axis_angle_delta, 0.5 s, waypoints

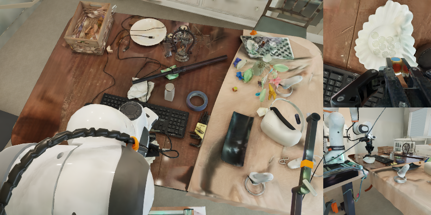R 341 -35 112, 2 0 -100, -8 100 0, 20. Camera 34 -129 1065, 45 1 -89, 0 -100 0

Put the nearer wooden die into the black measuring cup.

position: 2.0 11.2 0.3; rotation: -0.01 0.07 1.00 17.3; gripper: 0.0
